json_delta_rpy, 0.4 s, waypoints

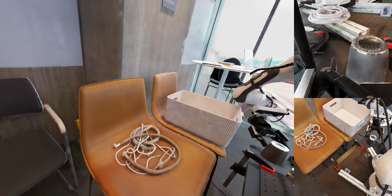R 270 -248 48, -58 77 -26, 81 59 -2, 85. Camera 426 483 407, 62 -67 -41, -69 -71 12

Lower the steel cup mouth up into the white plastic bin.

{"arm": {"position": {"x": -7.0, "y": 28.6, "z": -3.0}, "rotation": {"roll": 3.7, "pitch": 0.5, "yaw": -2.1}}}
